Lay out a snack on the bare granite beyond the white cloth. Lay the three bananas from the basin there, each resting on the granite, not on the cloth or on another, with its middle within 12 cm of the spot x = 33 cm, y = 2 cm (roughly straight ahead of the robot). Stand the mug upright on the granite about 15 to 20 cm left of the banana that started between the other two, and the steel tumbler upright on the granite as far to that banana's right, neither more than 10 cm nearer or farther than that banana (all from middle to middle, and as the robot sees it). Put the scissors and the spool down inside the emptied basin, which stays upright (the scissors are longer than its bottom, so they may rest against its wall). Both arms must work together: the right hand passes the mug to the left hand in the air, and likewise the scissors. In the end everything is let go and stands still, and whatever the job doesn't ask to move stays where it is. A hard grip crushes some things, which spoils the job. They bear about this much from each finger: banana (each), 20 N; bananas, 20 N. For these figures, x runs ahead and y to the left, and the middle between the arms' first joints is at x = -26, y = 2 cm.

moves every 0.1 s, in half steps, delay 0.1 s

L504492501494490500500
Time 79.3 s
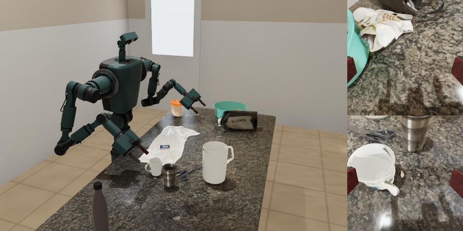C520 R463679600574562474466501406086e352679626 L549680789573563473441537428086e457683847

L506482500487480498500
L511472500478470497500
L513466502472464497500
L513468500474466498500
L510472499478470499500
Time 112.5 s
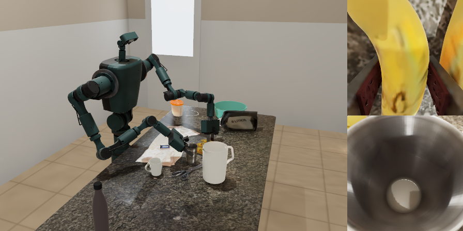C520 R526691641576565501502500400064e413679609 L557704692500595469437476426034e507645768

R500500500500500500522 L500500500500502500515
R500500500500500500511 L500502500500500500506
hold
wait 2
R483486500 L500474500
R466474499 L498450501
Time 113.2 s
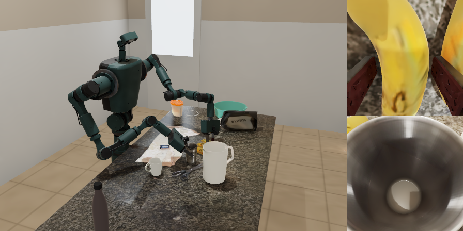C520 R525690641576565501502500400086e413679609 L557704693500595469436476427048e507645768

R444454498 L477434495497526497500
R427442496 L454430490496548495500
R406454480499506496500 L441452489495560493500
R392470463499510492500 L435476489495566493500
R387492448499514490500 L431490490495566493500
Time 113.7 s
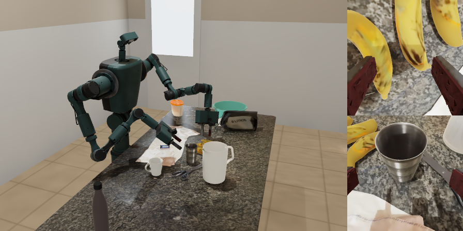C520 R507679638578563500500500400086e402680607 L547688691493594467413478456048e508643768

R387506442498516488500 L431492490494566494500
R386514440498518488500 L431492490494568494500
R386514440498518488500 L433492489495568493500
R396512445497516491500 L433492489495566493500
R406512450497514492500 L432490488495566491500
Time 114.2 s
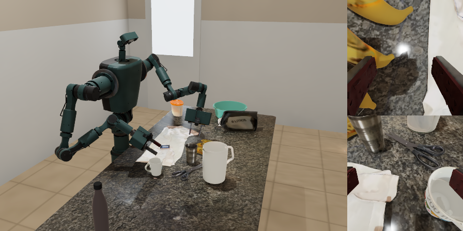C520 R478680623583554486484500401086e361675602 L529687688479594472403484518048e507644767

R422510459497510492500 L433490489495568491500
R434510468498508494500 L433490489495568493500
R452506477499506496500e426446519 L433490489495568493495
R467506484497504499500e450460520 L433490489495568491495
R484504491 L433490489495566491500
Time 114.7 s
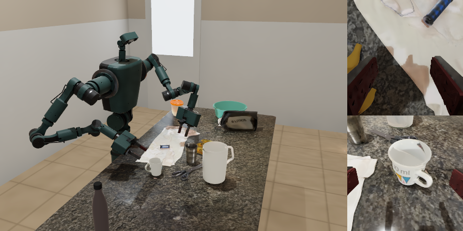C520 R460681614585548478475500403086e332657603 L511684686472594484433493574045e505640761

R495502498 L433492489495566493500
L440492491495560493500
L446492491496554495500
L459494493499540496500
L471494495499528496500
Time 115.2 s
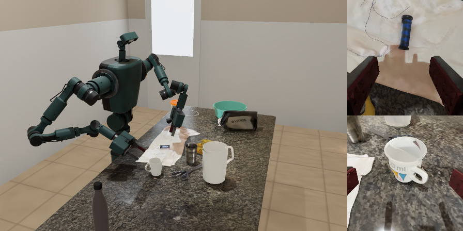C520 R459682613585548477474500403086e330655604 L496682683471596496482499598044e500635755

L487498498499514498500e483504489
Le487506494
hold
hold
hold
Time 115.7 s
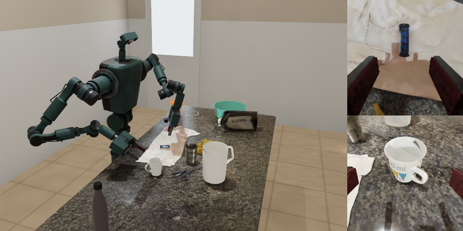C520 R459682613585548477474500403086e330655603 L493681683473596498491500600044e497635753

R513514495500496500500 L493522498
R526526489500492500500 L485546499
R538538482500488500500 L478566499
R546546480500484500500 L476576498500502500500
R548540481500490500500 L478566497e465544502
R548532485500496500500 L483556500e464538500
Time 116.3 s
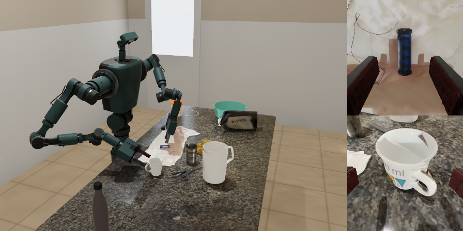C520 R468690610587548485483500401086e336657596 L489695682473596498492500600044e494641754

R548526492 L483544500
R546526492 L487536498
R539520495 L493520498
R530514496 L498506501e482512498
R514506497 Le484508497
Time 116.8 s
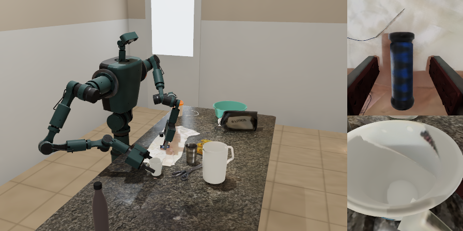C520 R479697607587547486484500401086e346663593 L486705682473596499492499600044e489647754

hold
hold
hold
hold
hold
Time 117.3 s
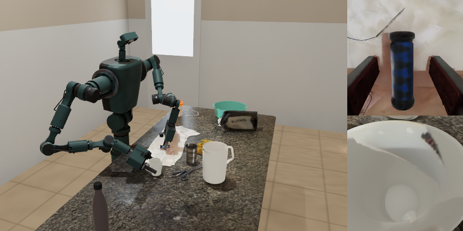C520 R480697607587547486484499401086e348664593 L486705682473596498492499600044e488647753

R501500502500500500460 L500500500500500500460
R500500500500500500460 L500500500500500500460
R500500500500500500460 L500500500500500500470
R500502500500500500460 L500500500500500500482
R500500500500500500460 L500500500500500500482
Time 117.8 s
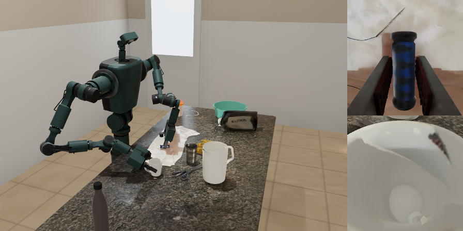C520 R480697607587547486484500401068e348664593 L486705682473596498492499600019e488647753

R500500500500500500460 L500500500500500500482
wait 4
R492478501 L500476500500492500490
R484456501 L500452500500484500490
R491422510499496498490 L513424514498472501490
R498398518500494500490 L524404528500462500490
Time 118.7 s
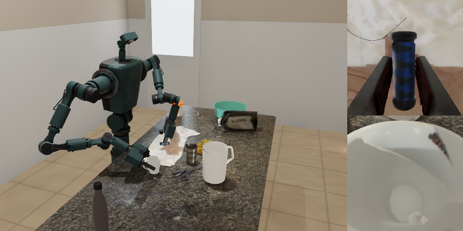C520 R478692608587548487485500401068e350663591 L486697683472596496483500599019e488648754

R543402532500488500490 L553424560500458500490
R585418544499484498490 L576446586499458498490e517540543
R604434561499482498490e662544486 L588464601500460500490e521538548
R605444570499480498490 L585470599500462500490
R595462592501478497490 L588472601502462499490
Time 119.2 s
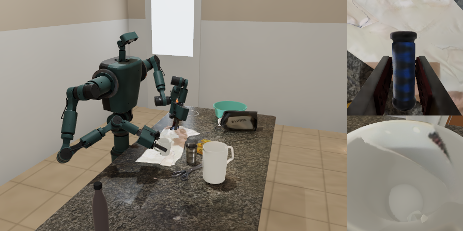C520 R494671619587548497497499400068e376668584 L503680701476596485448500585019e492655763

R584476606501480497490 L588470601500462500490
R570492617502480499490 L590468600500462500490
R562500623500480500490 L590468600500462500490
R558502624499480498490e586518570 L590470600500462500490
R557502626499480498490e578512572 L590472600500460500490
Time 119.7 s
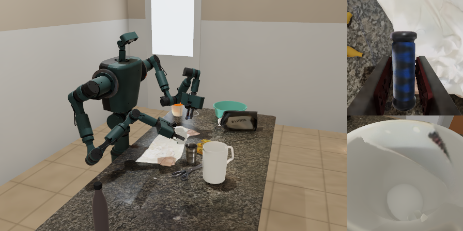C520 R514669647586549514516500401068e407672593 L526673728482596478421499562019e501658775

R557504626502480499490 L590478602499460498490
R557502626502480499490 L590482602499462498490e551490573
R553502615500482500490 L589490604500462500490e550490582
R548502608500484500490 L592494606500460500490
R540502590499486498490e544490554 L591498604502460499490
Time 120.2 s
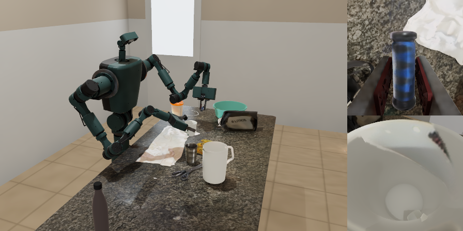C520 R529671679582549529533500406068e426672610 L550668755491596473405500530019e513655791

R533500575499488498490e533492546 L591500604502462499490
R523500553502492499490 L591500604500462500490
R518498538502494499490 L592500606500460500490
R508500518 L592500606500460500490e527470573
R502498506 L591500604499462498490e527466571
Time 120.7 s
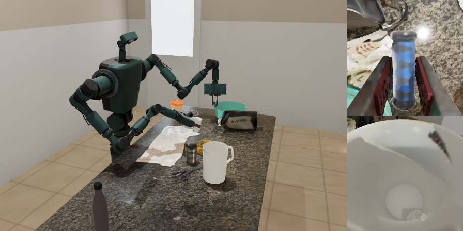C520 R536672694580548535540500408068e434670619 L574669782501596472400499494019e520650808

L592500606499462498490
L592500606500460500490
L589512603500462500490
L587522599502464499490
L561564566502476499490
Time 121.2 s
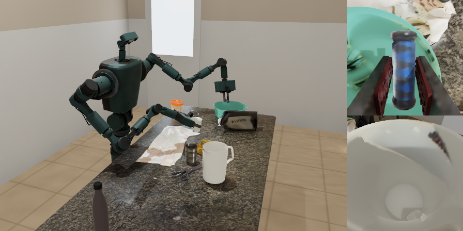C520 R536672694580548536540500409068e435670619 L595670806510596474407499463019e526640823

L537598534499486498490
L517606511
L507592502
L503578497
L499570498e491516510
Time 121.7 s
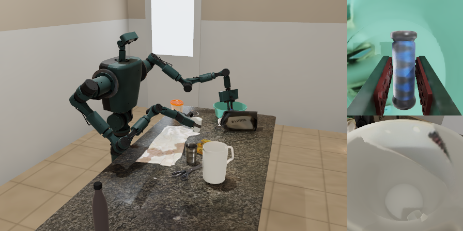C520 R536672694580548536540500409068e435670619 L606693816514596475413500451019e525642827

L500552500e493510509
L498540501
L500520500
L500504500
hold
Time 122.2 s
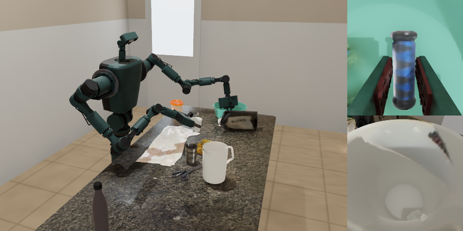C520 R536672694580548536540500409068e435670619 L606704815514596475413500451019e523645828

hold
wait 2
L500500500500500500522
L500500500500500500522
L500500500500500500515
hold
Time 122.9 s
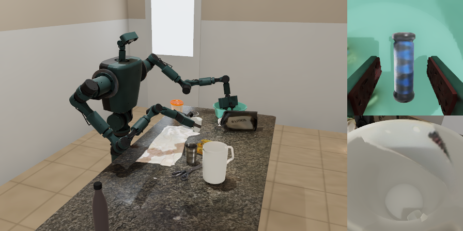C520 R536672694580548536540500409068e435670619 L606704815514596475413500451040e523645828

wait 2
L500476500
L500452500
L500420500
L502392499
L496376489500502500500
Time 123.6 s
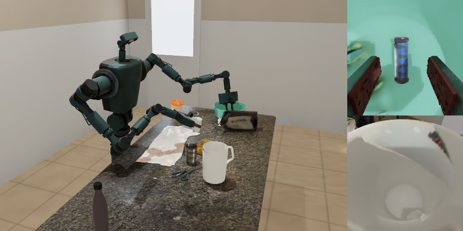C520 R536672694580548536540500409068e435670619 L605692815513596475413499451040e525642827

L489370474497504499500
L468392439493508498500
L451418409489512500500
L439446390487516500500e493524460
L437460384487516498500e489530457
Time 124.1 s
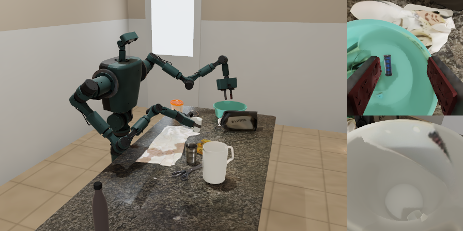C520 R536672694580548536540500409068e435670619 L598664801512594470410498457040e528637821

L434478383487516500500
L433484381487514500500
L431484380489514500500
L431484380489514500500
L433484379487516500495
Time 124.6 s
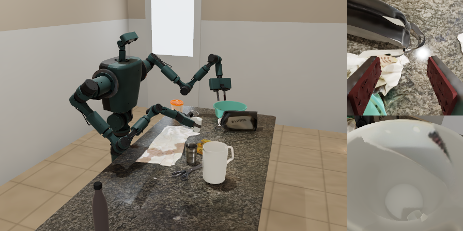C520 R536672694580548536540500409068e435670619 L582658773509591459405495468040e524644808

L430484378487516500495
L431484380487514500500
L431484380487514500500
L433482379489514500500
L433482379489516500500
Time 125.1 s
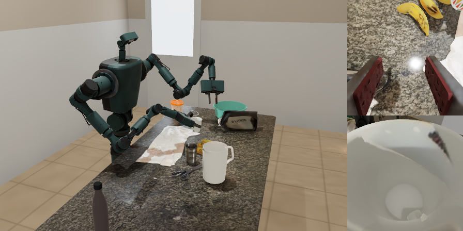C520 R536672694580548536540500409068e435670619 L562653738502585448402492484036e516648788

L436484389487514500495e472504450
L439486396489512500495e473504459
L450488416491510499500
L459488430492510501500
L472492448496506499500
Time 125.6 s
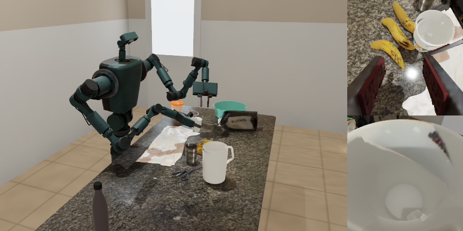C520 R536672694580548536540500409068e435670619 L547649712496580440400492496032e509649775

L479496463497504499500
L490498482
L498500494
L500500500
hold
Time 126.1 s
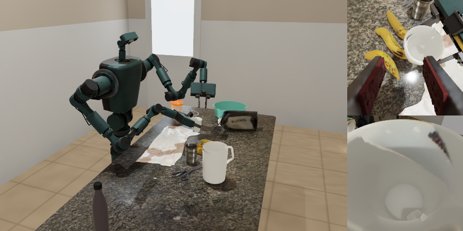C520 R536672694580548536540500409068e435670619 L543648706495579439400492499032e507649772

hold
L499514490
L497530480
L496548470
L494558464
L495554468
L496544470
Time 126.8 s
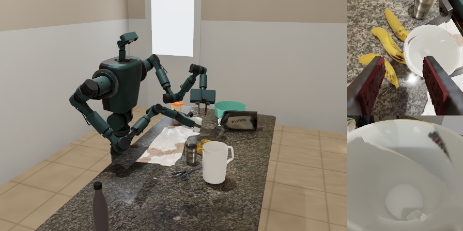C520 R536672694580548536540500409068e435670619 L543658699495579438400492498032e503653772

L496538472
L495536474
L497530478
L498524482
L499512490
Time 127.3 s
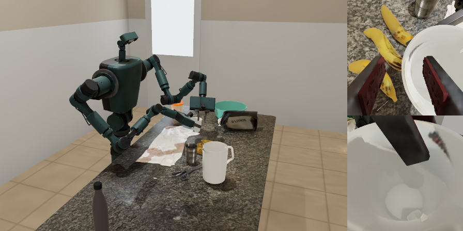C520 R536672694580548536540500409068e435670619 L542667692495579438400492498032e500656772

L499504498
hold
hold
L500500500500500500468
L500500500500500500468
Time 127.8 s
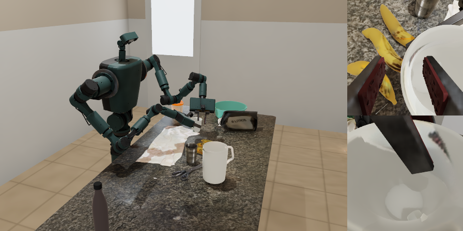C520 R536672694580548536540500409068e435670619 L542669692495579439400491498025e499656771

L500500500500500500482
L500500500500500500492
L500500500500500500492
L500500500500500500492
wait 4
R500500500500500500519
R500500500500500500519
